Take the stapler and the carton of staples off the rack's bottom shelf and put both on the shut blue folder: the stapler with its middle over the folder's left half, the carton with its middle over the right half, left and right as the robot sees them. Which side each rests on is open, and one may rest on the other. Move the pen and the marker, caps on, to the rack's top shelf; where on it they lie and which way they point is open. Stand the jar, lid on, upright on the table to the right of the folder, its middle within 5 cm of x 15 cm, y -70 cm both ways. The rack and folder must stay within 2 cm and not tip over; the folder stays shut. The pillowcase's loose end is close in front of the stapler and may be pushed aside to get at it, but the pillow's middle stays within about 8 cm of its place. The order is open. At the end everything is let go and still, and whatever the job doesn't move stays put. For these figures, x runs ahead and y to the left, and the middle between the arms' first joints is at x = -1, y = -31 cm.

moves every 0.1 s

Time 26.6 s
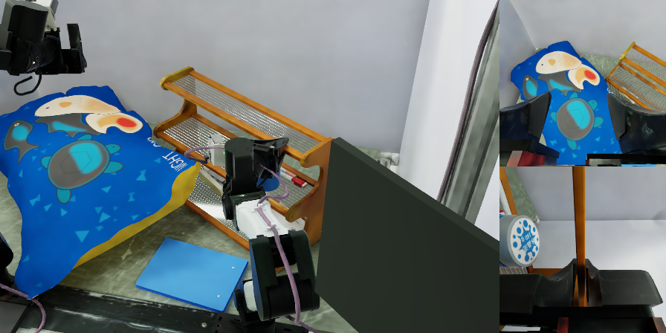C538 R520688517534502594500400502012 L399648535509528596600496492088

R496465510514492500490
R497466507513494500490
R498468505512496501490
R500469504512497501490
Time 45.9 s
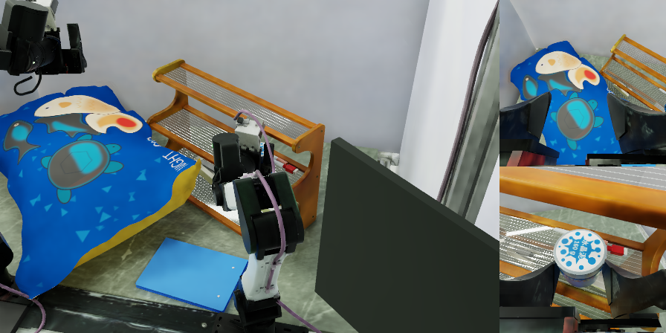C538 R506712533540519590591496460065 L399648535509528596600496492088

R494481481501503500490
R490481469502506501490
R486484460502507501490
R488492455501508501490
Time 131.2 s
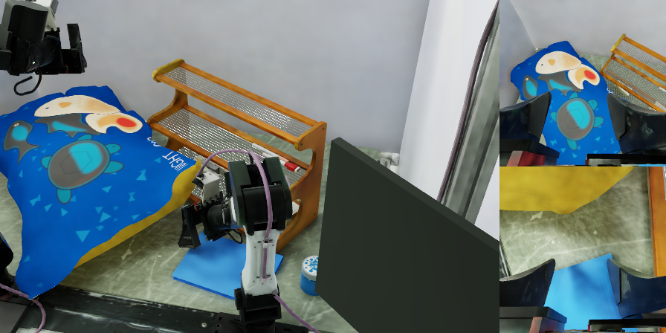C538 R463750504426552542561526575084 L399648535509528596600496492088

R487490517508493502500
R488491517508494502500
R489491517508495502500
R491493516506496502500
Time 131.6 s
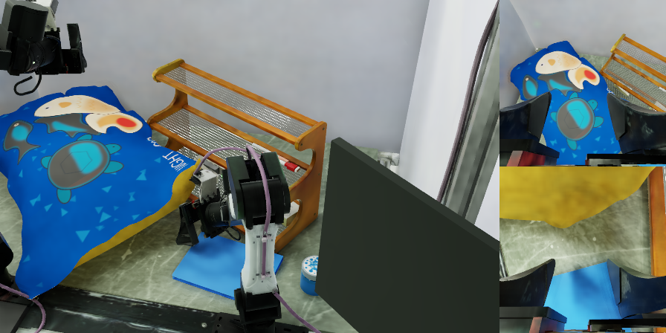C538 R462750506425552541559526577084 L399648535509528596600496492088

R493496513505497501500
R494495511504497501500
R494494509504497501500
R493489510506497502500
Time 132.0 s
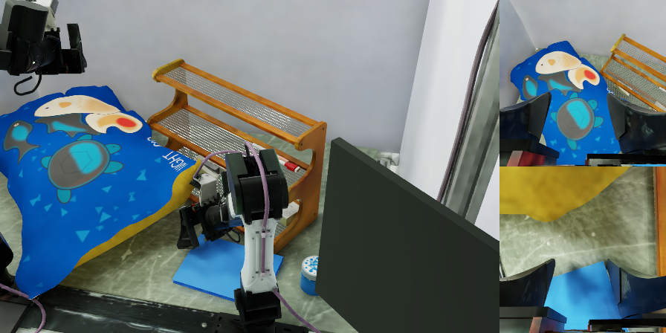C538 R462753505426555538560528575084 L399648535509528596600496492088

R491482515510496504500
R491482515510496504500
R491482515510496504500
R491482515510496504500
R491482515510496504500
R492482515510497503500
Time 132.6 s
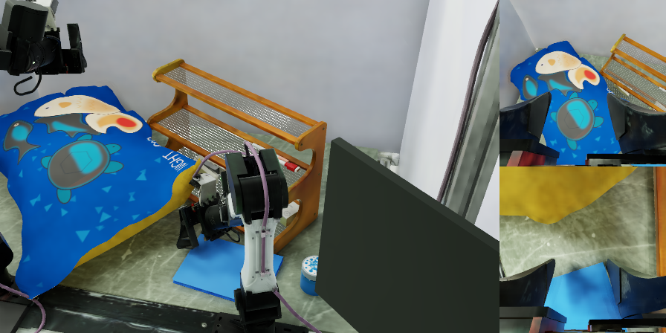C538 R462753506426555539560528575084 L399648535509528596600496492088

R493483514509497503500
R494485511508497503500
R496489507505498502500
R497493504504499501500
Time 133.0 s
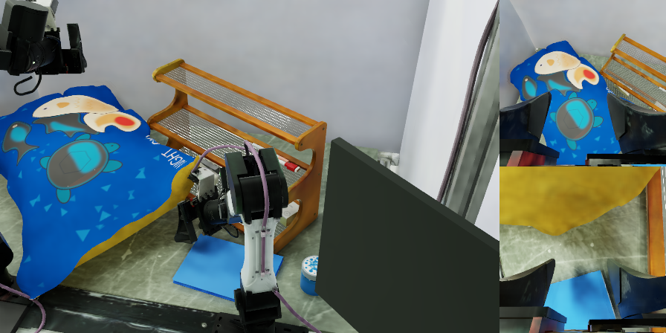C538 R460750509424551540558525578084 L399648535509528596600496492088

R499496502
R500498501
hold
hold
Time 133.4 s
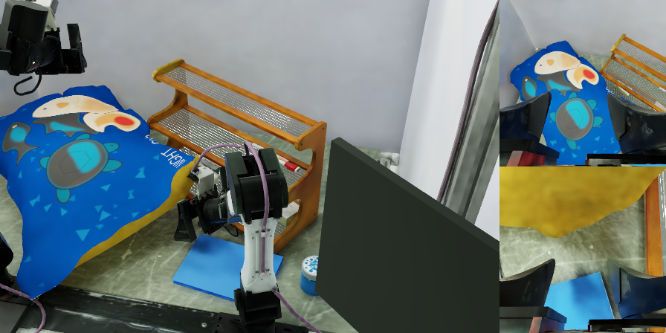C538 R460749509423550541557524578084 L399648535509528596600496492088

hold
R502500497500499500500
R502501495501497500500
R505502491501495500500
R508503487501493500500
R511505484500493500500
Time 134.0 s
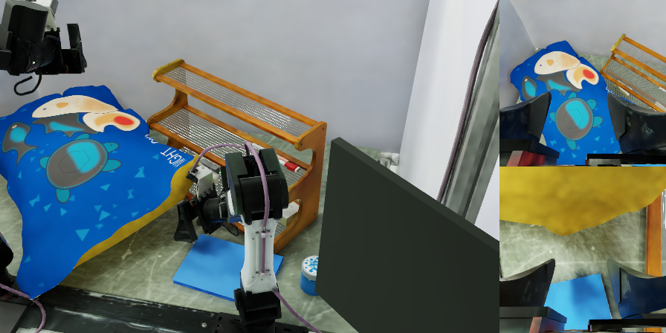C538 R460748509421548539553520582084 L399648535509528596600496492088

R513508482498494499500
R512512482497496499500
R510515483496497499500
R509518485495499500500
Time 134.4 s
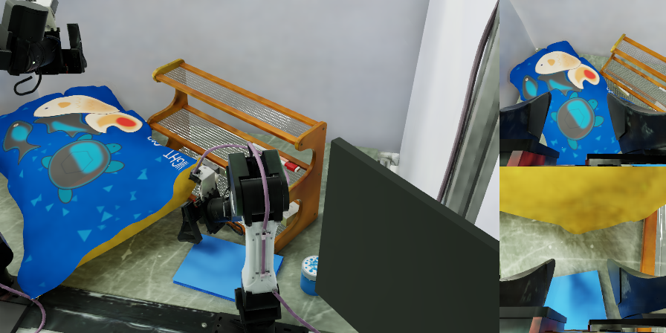C538 R462747508419546537549516586084 L399648535509528596600496492088

R508520486494500500500
R507521488494500500500
R506521489494501500500
R506520489494501499500
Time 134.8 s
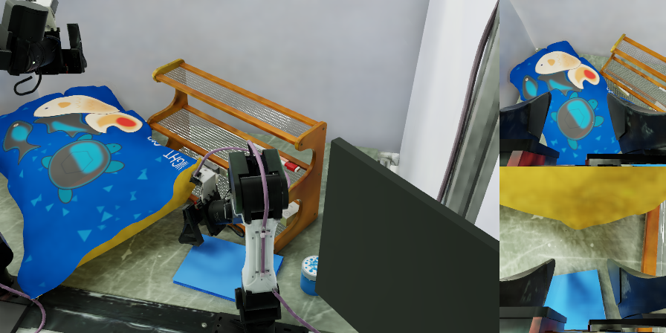C538 R462749508419545536547515587084 L399648535509528596600496492088

R507518488494501499500
R506517486493501499500
R506517484493501500500
R505517482492501500500
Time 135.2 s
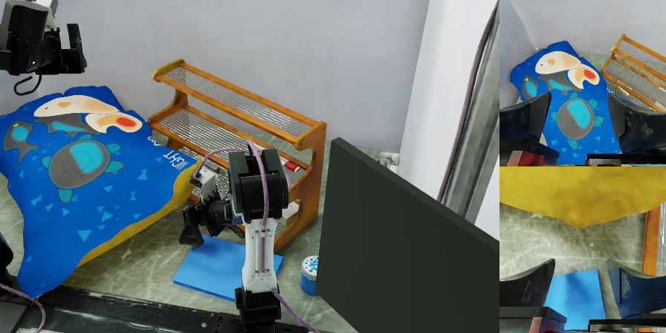C538 R462749507419545536547515587084 L399648535509528596600496492088

R504517480492500500500
R503516480492499499500
R502515479492498499500
R501515477492497499500
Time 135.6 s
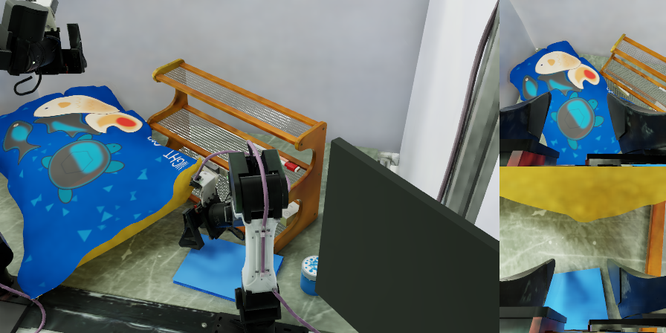C538 R462750506418545535546515588084 L399648535509528596600496492088

R500515475491496499500
R500515474490496499500
R499515473490495499500
R498514473490495499500
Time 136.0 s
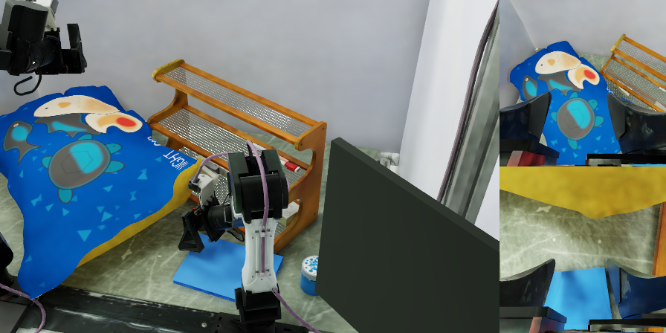C538 R461751504417546531542516589084 L399648535509528596600496492088

R498513474491495499500
R498511476492495500500
R498510477492496500500
R499510479492497500500
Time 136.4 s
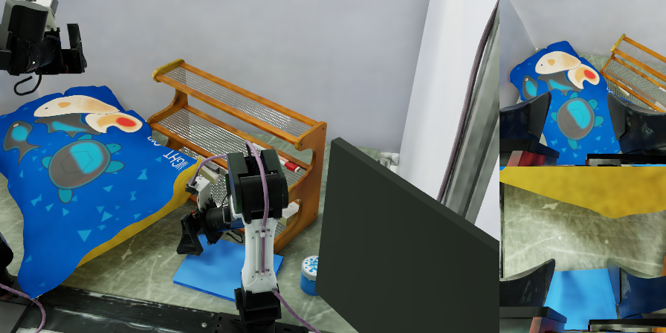C538 R460751501416547527538516591084 L399648535509528596600496492088

R500510480492498499500
R501510483492499499500
R503510486493501499500
R503509487493501499500
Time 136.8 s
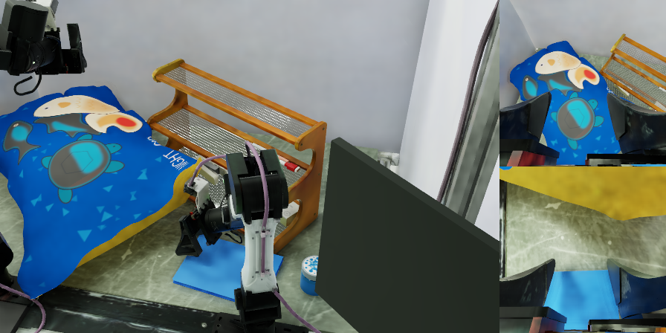C538 R459751501415547526537516591084 L399648535509528596600496492088

R503509487493501499500
R503509487493501499500
R503510487493501499500
R504510487493501499500
R503510487493501499500
R503508489494501499500
R503507492495501499500
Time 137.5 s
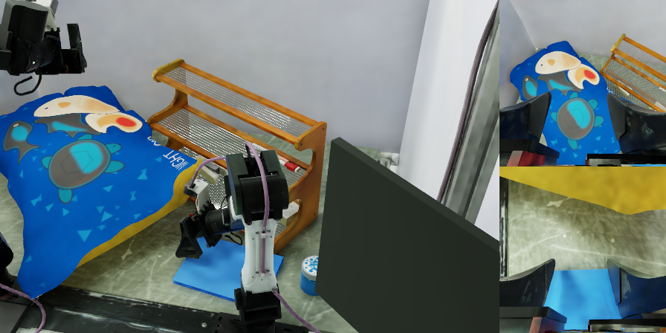C538 R460752499415547525537517591084 L399648535509528596600496492088

R502507493495501499500
R502506494495501499500
R502506494495501499500
R502506494495501499500
R502506495496501499500
R502505495496501499500
R502505496496501499500
R502505496496501499500
R502505496497501499500
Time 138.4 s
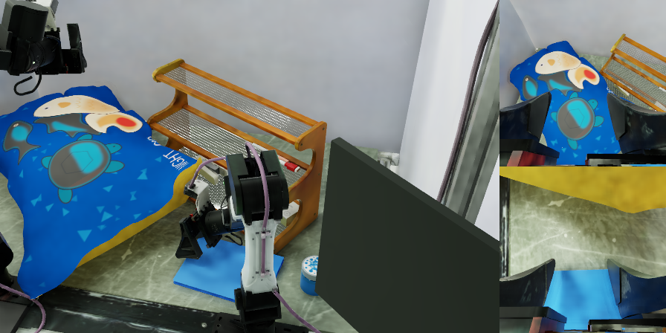C538 R459752499415547525537518591084 L399648535509528596600496492088

R502505496497501499500
R502505496497501499500
R502504495496501499500
R502502494495501499500
R503498493495501499500
R503493492495501498500
R504488495496501498500
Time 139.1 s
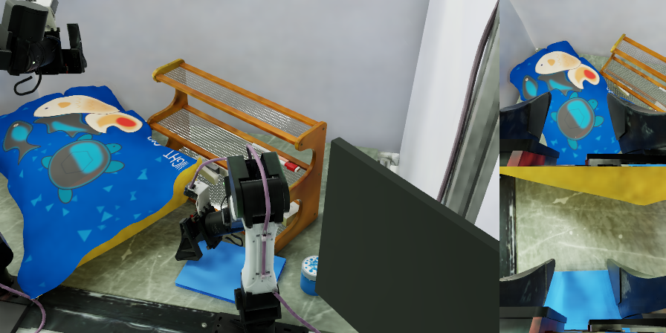C538 R460752495415549521537524590084 L399648535509528596600496492088

R503483499
R508482506503503495486
R511480513507506492486
R520479517511510486472
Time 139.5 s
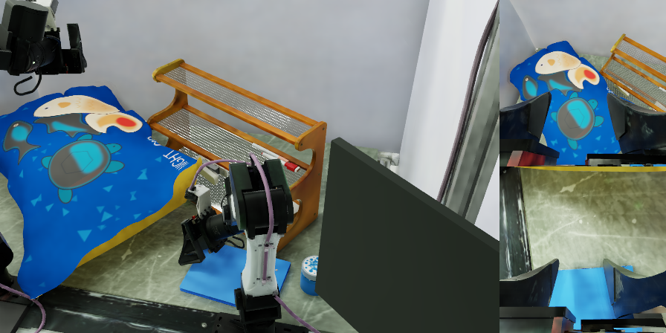C538 R462751489419556519541530586069 L399648535509528596600496492088

R526479520515514482481
R531479518516516479469
R533480516516518478481
R535484511514518477472
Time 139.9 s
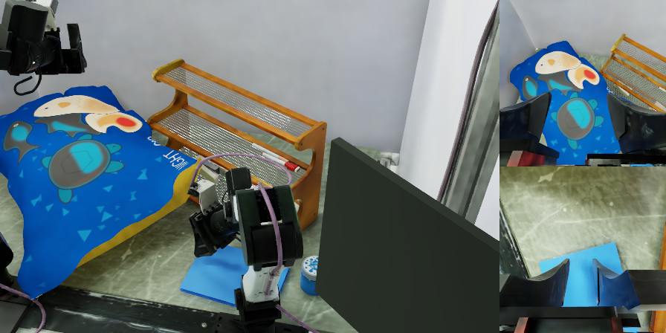C538 R471747490435568534557514581034 L399648535509528596600496492088

R534486508513518477484
R533486509513514477486
R531486509513510478500
R529487511512502480500
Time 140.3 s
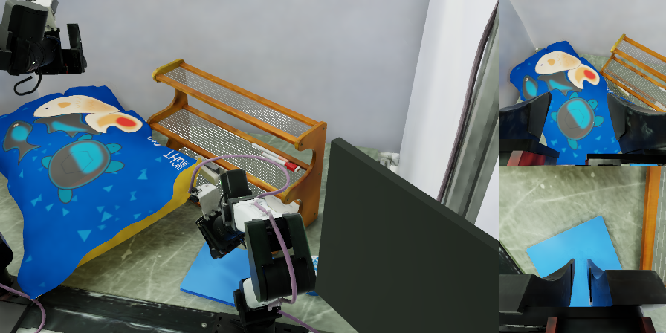C538 R480747486456578543568498573018 L399648535509528596600496492088

R526487512512495481500
R525486515512491482500
R524483518512489483500
R526480522513490483494
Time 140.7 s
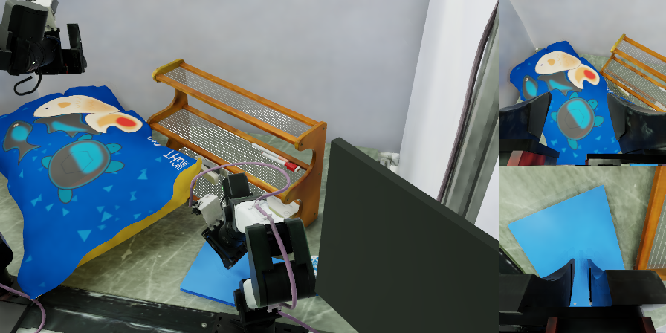C538 R488750481467587537562490578017 L399648535509528596600496492088

R525477525514490483494
R525476527514489483493
R525476527514489484500
R526477527514490483500
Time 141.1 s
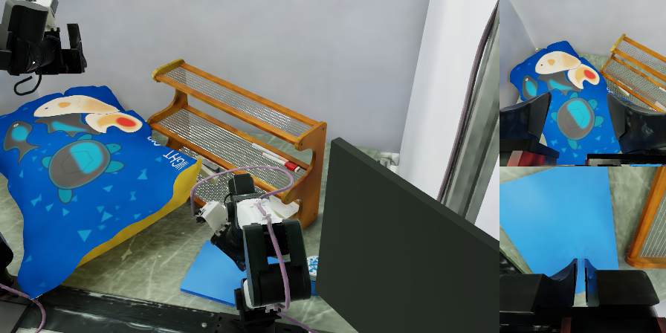C538 R496751479477591534554483582010 L399648535509528596600496492088

R527477527513490483500
R527477527513490483500
R528477528513490483500
R528478528513489482500
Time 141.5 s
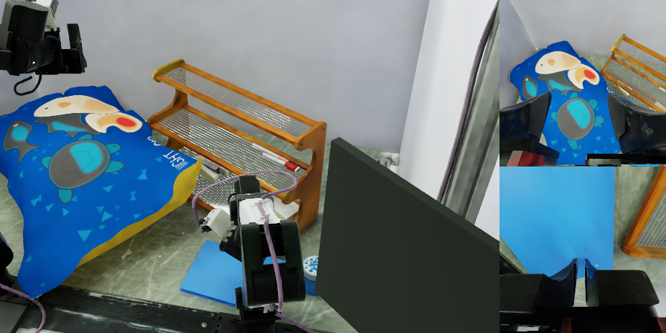C538 R503752477488595530545478586009 L399648535509528596600496492088

R528478528513489482500
R520478529513491486500
R519479528513492487500
R518480527512493488500
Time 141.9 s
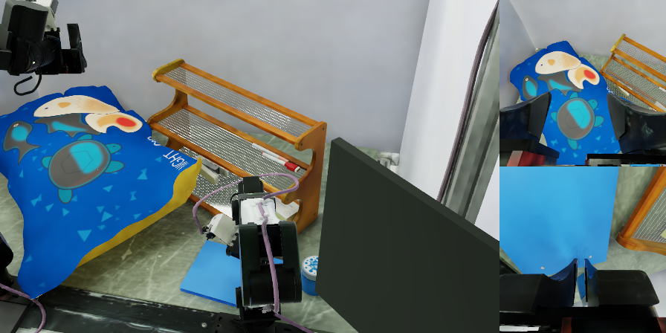C538 R509751477496595530536474589009 L399648535509528596600496492088

R519481527512493488500
R516482526512494490500
R514483526512494491491
R513484525511495492491
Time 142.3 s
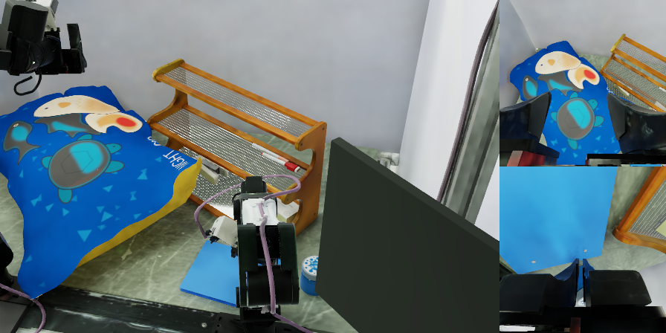C538 R513751477502595530531471590002 L399648535509528596600496492088

R513486524511495492500
R514487523510495492500
R514488523510495492500
R511487524511496493500
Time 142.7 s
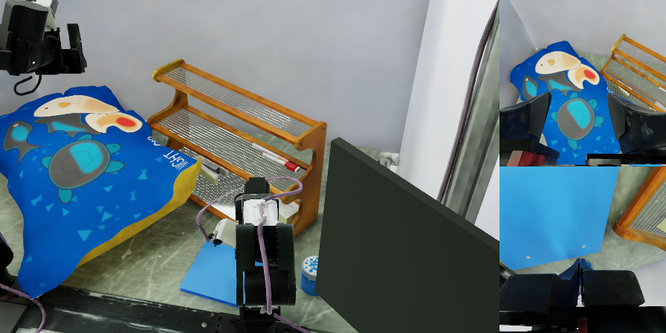C538 R515751477506595529528470591000 L399648535509528596600496492088

R508486524511496494500
R505486525511497496500
R504485526512497496500
R504485526512497497500
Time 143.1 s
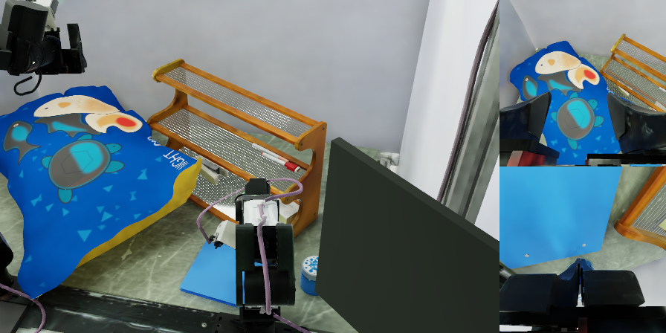C538 R516751477507595529526470592000 L399648535509528596600496492088

R504485526512497497500
R503486525511498497500
R503487522510499498500
R502489518508500499500
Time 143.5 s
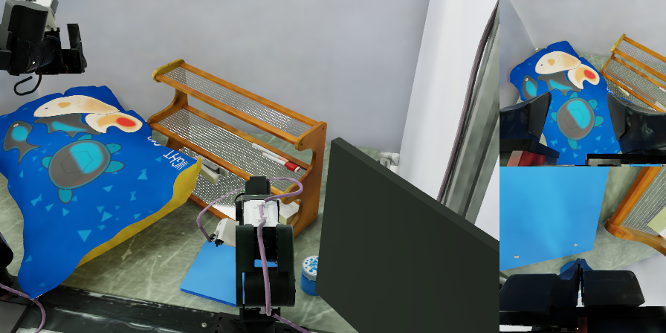C538 R517750480508594534523465591000 L399648535509528596600496492088

R501491514506500500500
R500492510505500500500
R500494506
R499497503
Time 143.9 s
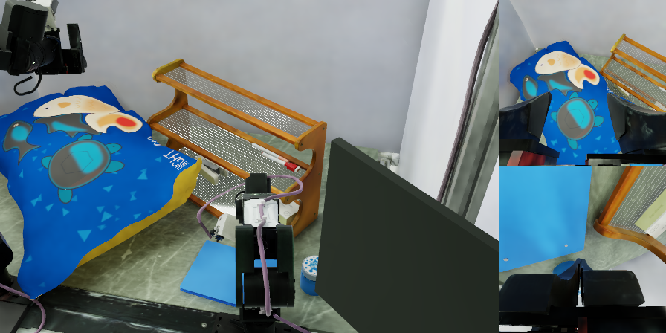C538 R517748483509592539523460589000 L399648535509528596600496492088

hold
hold
R504503502500499499500
R509505505501499498500
R513509508502498499500
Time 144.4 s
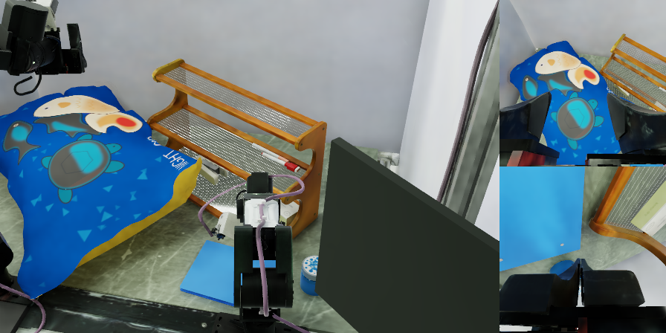C538 R519747485510590541523457588000 L399648535509528596600496492088

R513514508502498501500
R510520505501497502500
R505526502499496504500
R500529498498496504500
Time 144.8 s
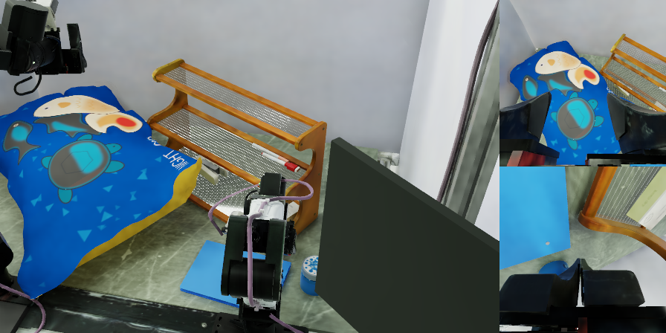C538 R524749488512589544524455586000 L399648535509528596600496492088

R498528497498497504500
R496527496498498503500
R495525494498499503500
R495522492498499503500
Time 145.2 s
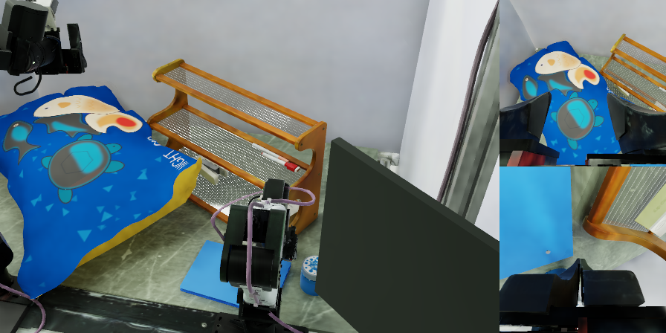C538 R525754488511590543523456587000 L399648535509528596600496492088

R494519490497499504500
R493516490497500504500
R491515490496501504500
R489515490496502503500
